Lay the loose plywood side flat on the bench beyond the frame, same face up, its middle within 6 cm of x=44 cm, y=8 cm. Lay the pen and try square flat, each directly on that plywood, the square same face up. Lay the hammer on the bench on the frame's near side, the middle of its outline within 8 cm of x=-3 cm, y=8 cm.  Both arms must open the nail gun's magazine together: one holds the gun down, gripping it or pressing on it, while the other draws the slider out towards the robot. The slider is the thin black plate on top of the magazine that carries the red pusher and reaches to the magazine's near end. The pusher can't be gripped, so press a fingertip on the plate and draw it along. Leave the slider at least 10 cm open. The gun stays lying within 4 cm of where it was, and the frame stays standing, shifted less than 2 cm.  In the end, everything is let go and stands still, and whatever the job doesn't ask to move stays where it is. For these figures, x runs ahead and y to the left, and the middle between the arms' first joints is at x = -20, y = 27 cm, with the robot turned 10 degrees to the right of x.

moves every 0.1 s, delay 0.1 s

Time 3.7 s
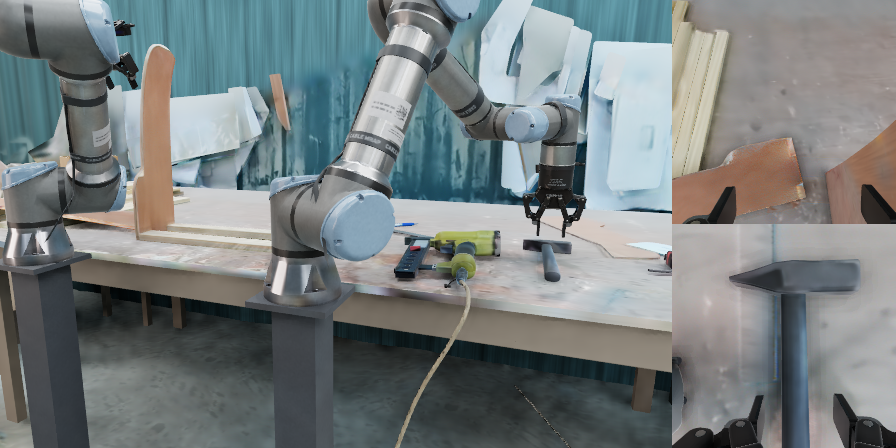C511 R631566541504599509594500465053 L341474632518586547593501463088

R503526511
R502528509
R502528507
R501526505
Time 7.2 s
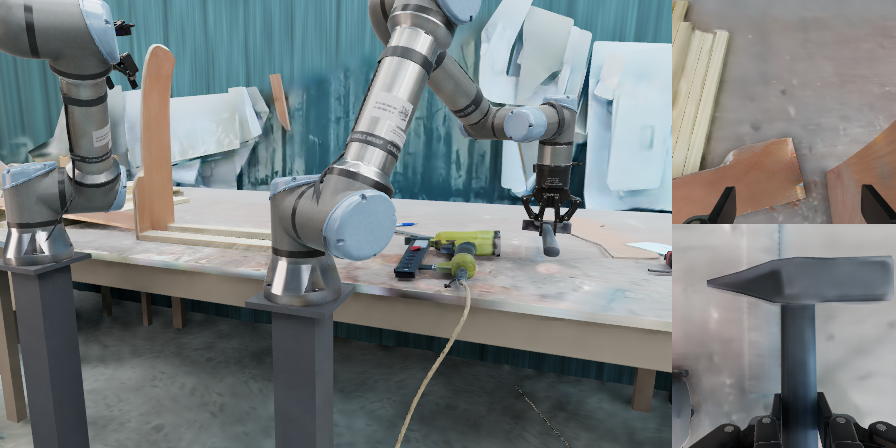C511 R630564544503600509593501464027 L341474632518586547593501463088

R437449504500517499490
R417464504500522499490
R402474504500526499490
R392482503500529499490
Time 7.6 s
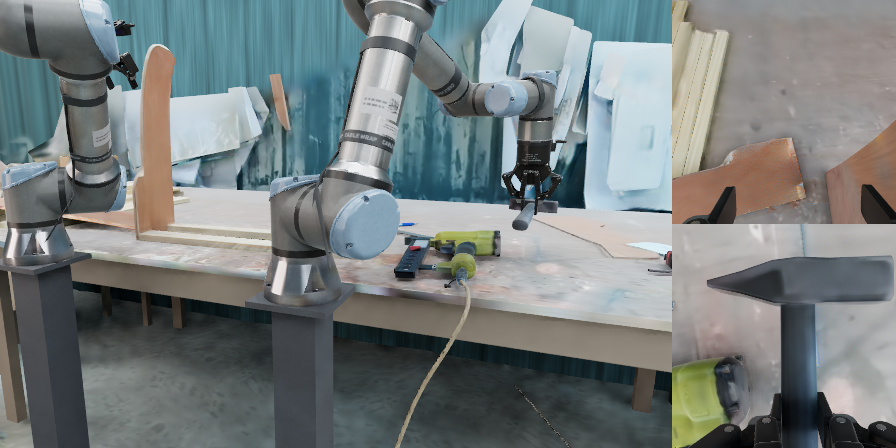C511 R613551545504600508587500450027 L341474632518586547593501463088

R385487503501530499490
R382491502501531499490
R380494502501532499490
R380497500501532499490
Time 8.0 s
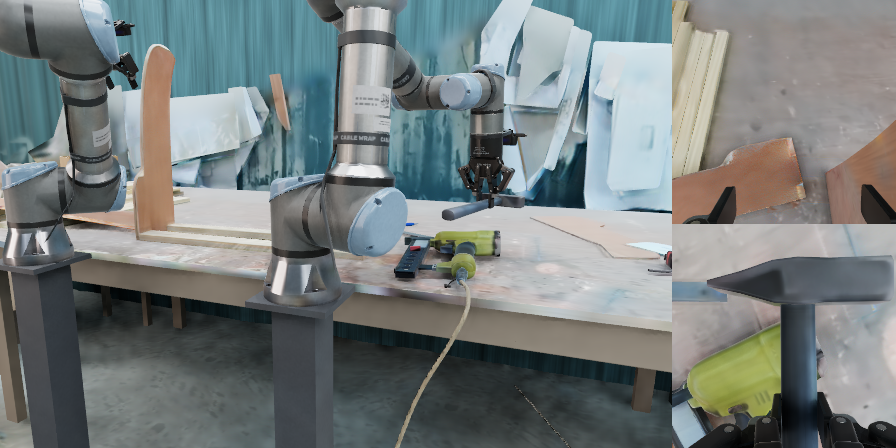C511 R588548546506600507574500432027 L341474632518586547593501463088

R380499499501532499490
R379502496500532500490
R380504495500532500490
R380506493500532500490
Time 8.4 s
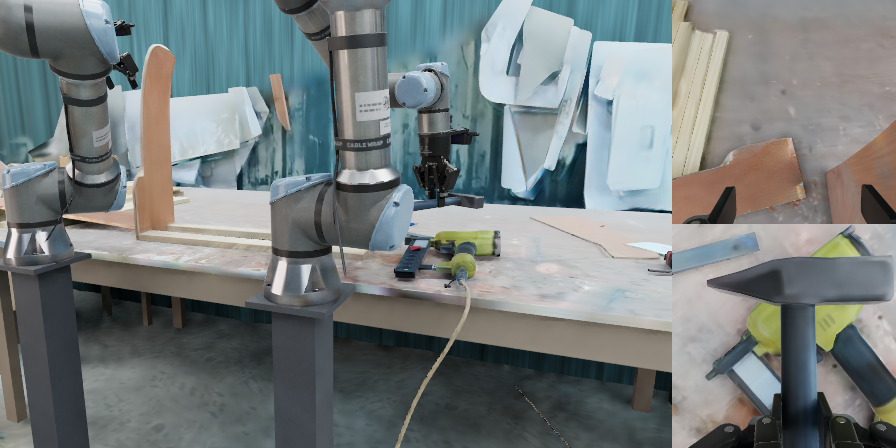C511 R555548547508600505550500413027 L341474632518586547593501463088

R380508491500531500490
R381511489501531499490
R381513488501531499490
R381515486501532499490
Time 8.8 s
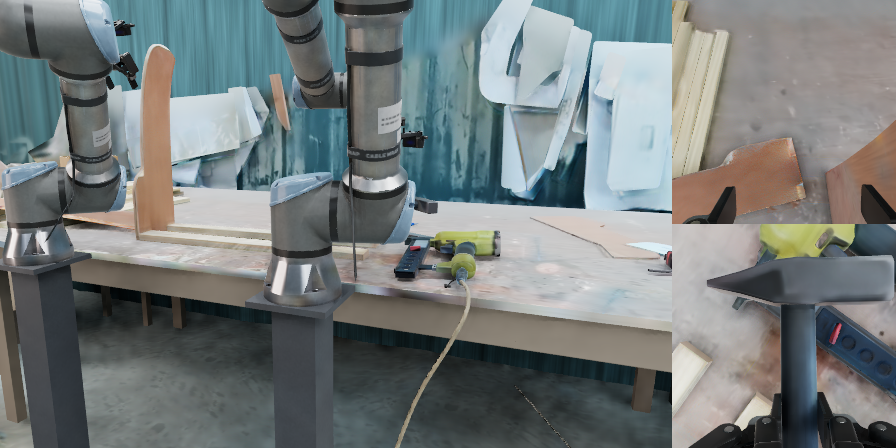C511 R529550545509600502529499404027 L341474632518586547593501463088

R381516485501532499490
R382517484500532500490
R381519484500532500490
R384522483500531500490
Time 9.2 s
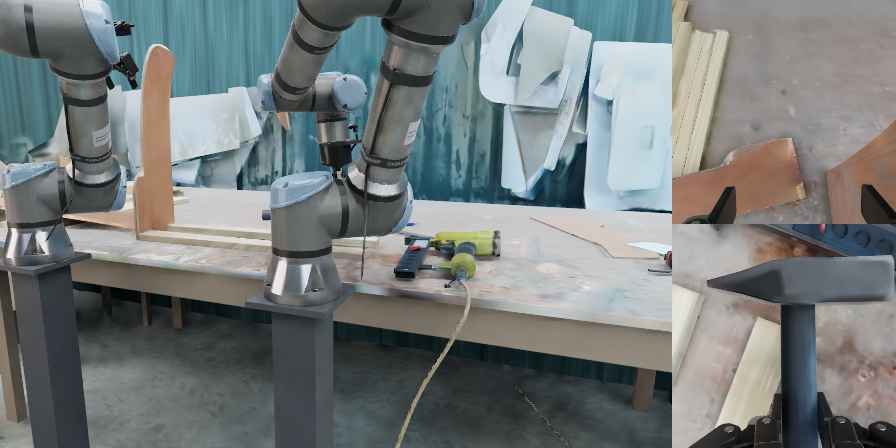C511 R497554542510599500500500400027 L341474632518586547593501463088

R388524483500530500490
R404532485500526500490
R418538487501522500490
R441545490501516500490
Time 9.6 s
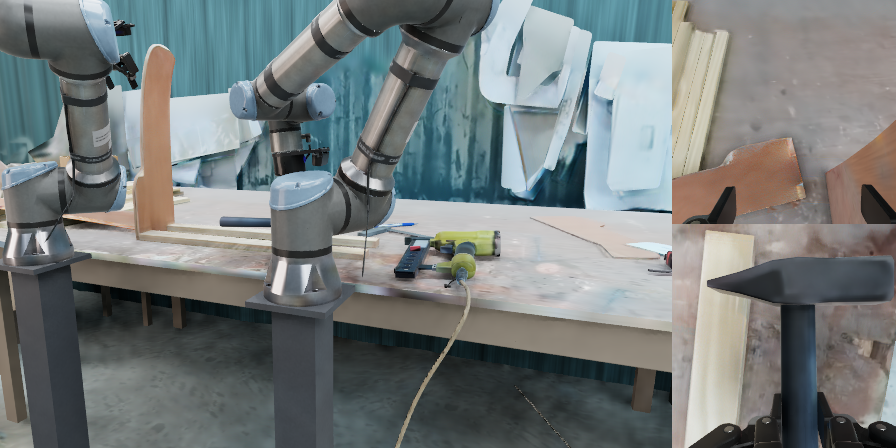C511 R471561539510599497476500403027 L341474632518586547593501463088

R459549493500510500490
R475546496500506500490
R486541498500503500490
R492532499
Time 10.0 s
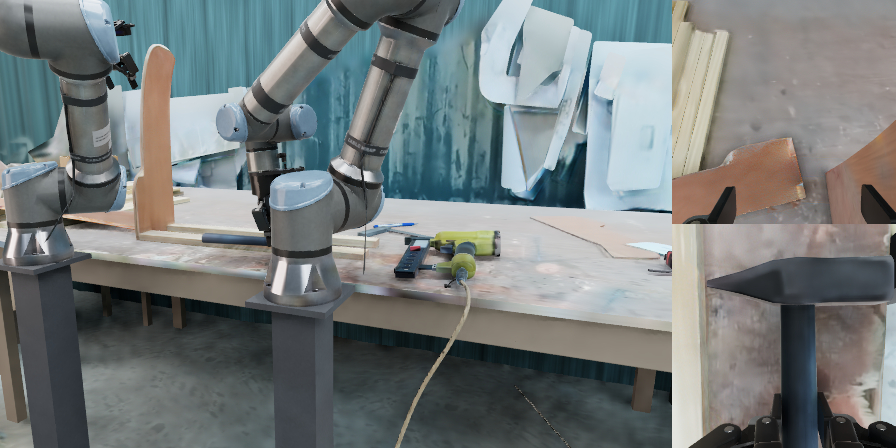C511 R462573537510599496468500405027 L341474632518586547593501463088

R496524500
R498515500
R499509500
R499505500
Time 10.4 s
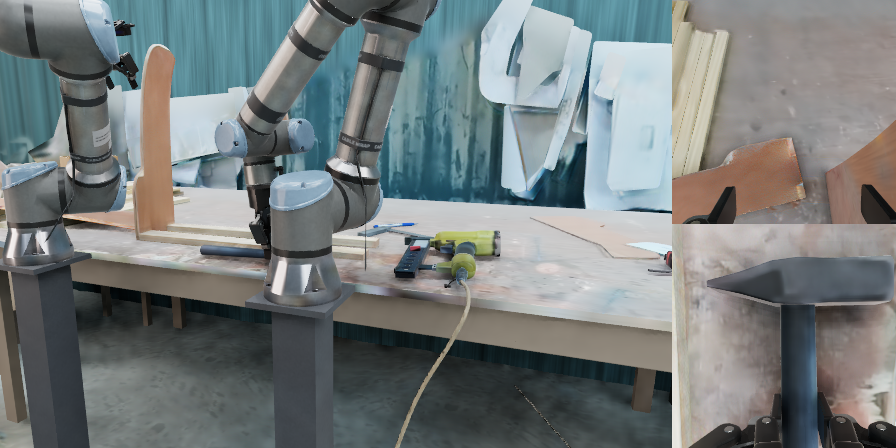C511 R461578537510599496467500406027 L341474632518586547593501463088

R499502501
hold
hold
hold
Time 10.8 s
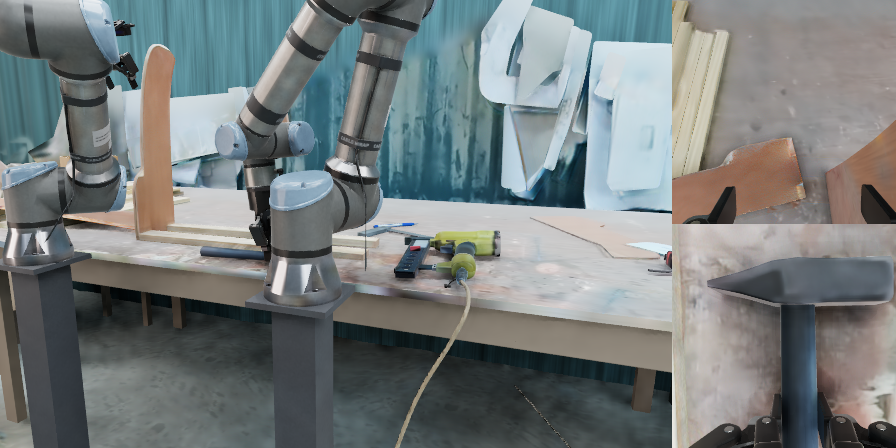C511 R461579537510599496467500406027 L341474632518586547593501463088

hold
R499499500500500500523 L495505500500498498500
R499499500500500500523 L490510500500496496500
R499499500500500500523 L476524500499491490500
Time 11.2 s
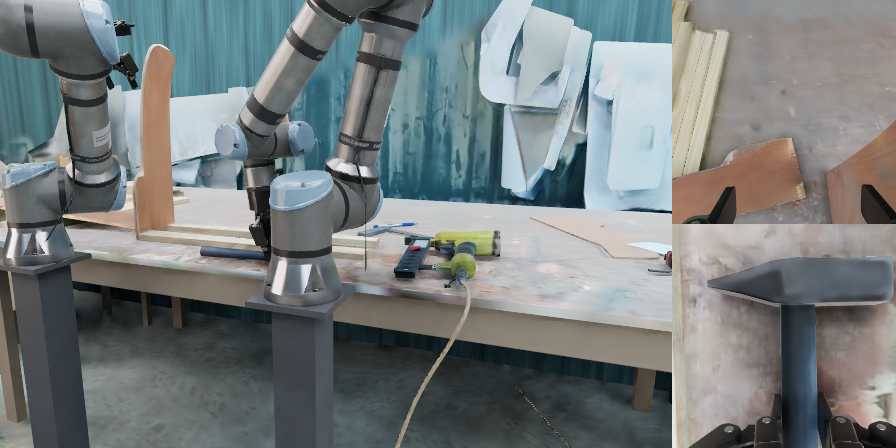C511 R461579537510599497467500406027 L341474632518586547593500463088

R500499500500500500523 L464537500499486485500
R499494500500500500522 L449553500499480479500
R499489500500500500507 L437564500499476474500
R498473501 L431573500499473471500
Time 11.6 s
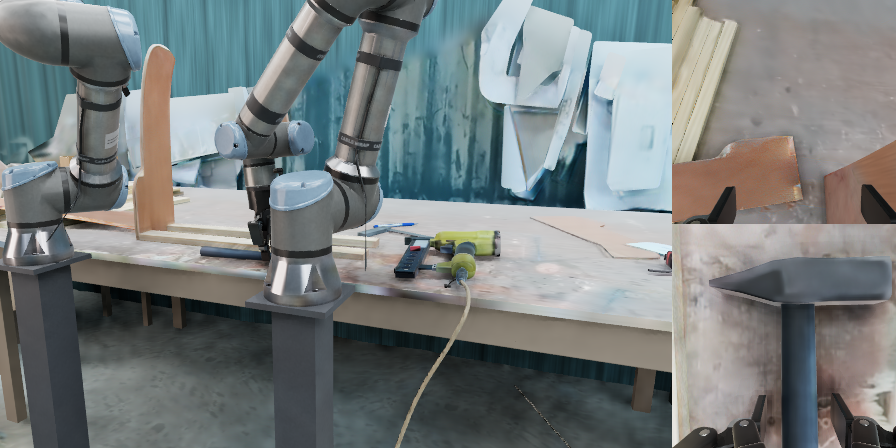C511 R460578537510599497467500406050 L331484632524584548596487475088

R498459501 L428577499499471468500
R502444502500499500500 L430579499499470467500
R507434503500497501500 L432580498499469467500
R521435504501491502500 L437581498499469467488
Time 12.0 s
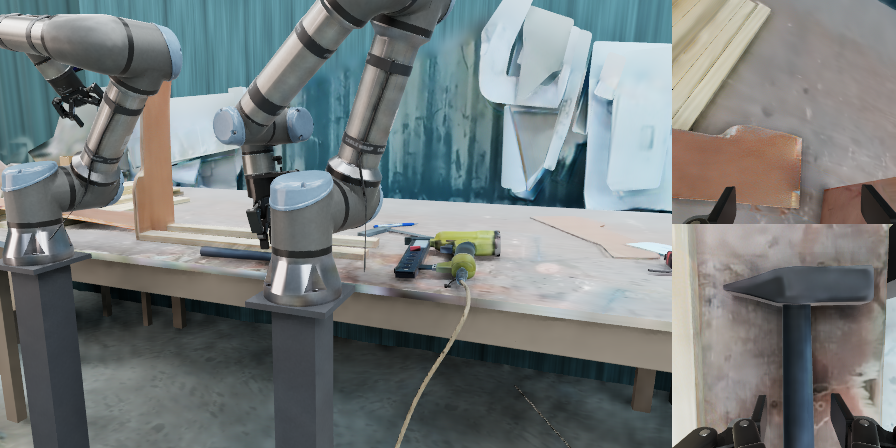C511 R460569538510599497467500405050 L316501632532578553594465495088

R535439506501486503500 L441582497499469467488
R555450507502477505500 L446582496499469468479
R572460509502470506500 L450582496499469468479
R587471510503464507500 L454582495499470468478
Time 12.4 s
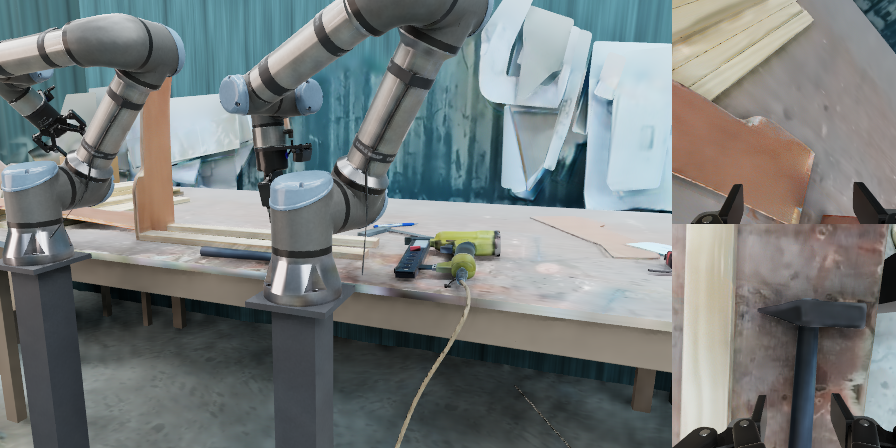C511 R467555539507600498478500402050 L301520632537569561579441519077

R598479510503461508500 L457582495499470468481
R604485508503458508500 L460580495499471468479
R608489507503457509500 L462578495499471469481
R612492505504456509500 L468568496499475473484
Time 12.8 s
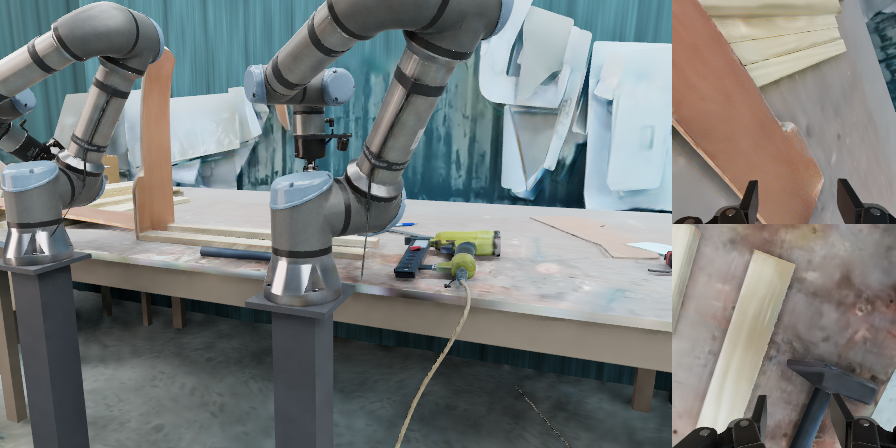C511 R488549542501600501508501400050 L290540631538560570553424536058

R616495502504454510500 L473558496499478477487
R620499499506453511500 L482541497499485483493
R625501495507453512500 L488528498499490489500
R628505491509453514508 L493516499500494493500
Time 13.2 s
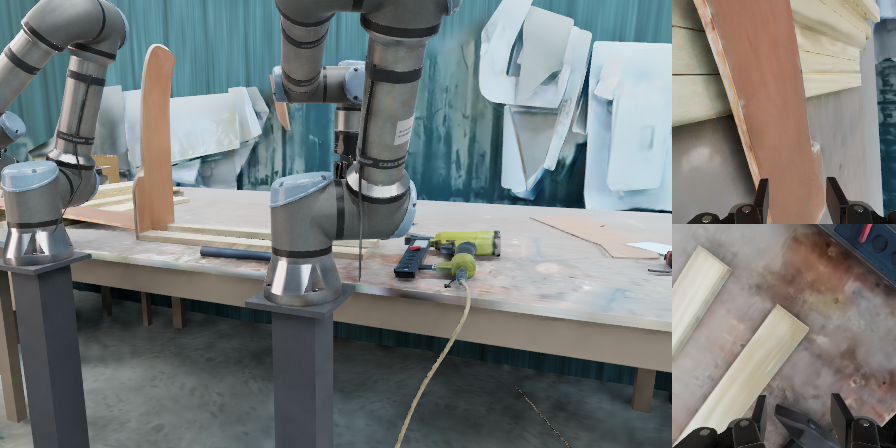C511 R512547543493600502540505408050 L283555630536553577528415545043

R631508486511454515508 L496509500500496496500
R633512481512454517512 L498504500
R634515476514455518512 L499502500
R634519472515456518512
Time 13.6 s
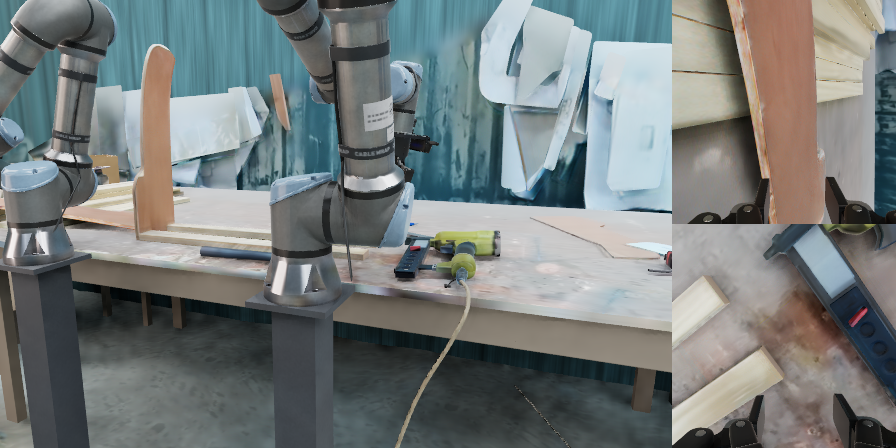C511 R535548542482598504564514425058 L282557630535552578524414546043

R632521468515456519508
R628523466515458519511
R622524465514460518509
R604522468512466516508
